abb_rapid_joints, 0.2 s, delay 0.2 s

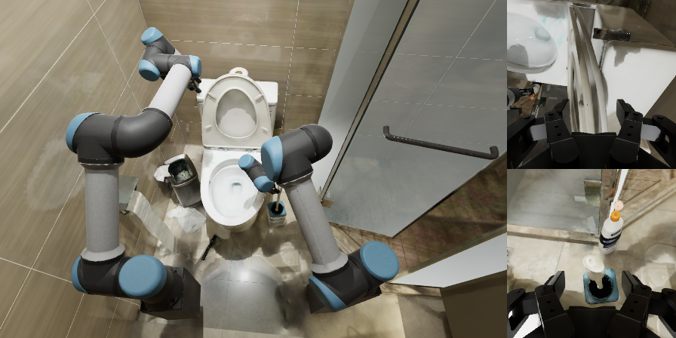R joints -157 -33 101 -145 -121 -244, 505 -128 414, 2 -55 -83, -100 -2 -1, 66. L joints -190 -43 50 -107 -117 -103, 828 230 820, 7 -47 -88, 100 4 6, 56. Camera -186 43 1641, 55 -4 -84, -6 -100 0
T_ROB_R: MoveAbsJ [-157.0,-32.7,100.8,-144.6,-120.9,-244.4], vmax, fine, tool0;
T_ROB_R: g_MoveTo 65.9;
T_ROB_L: MoveAbsJ [-189.7,-42.9,49.8,-106.8,-116.9,-103.3], vmax, fine, tool0;
T_ROB_L: g_MoveTo 55.8;

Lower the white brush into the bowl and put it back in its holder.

T_ROB_R: MoveAbsJ [-157.9,-30.8,100.9,-146.4,-121.3,-245.3], vmax, fine, tool0;
T_ROB_R: g_MoveTo 59.9;
T_ROB_L: g_MoveTo 55.7;
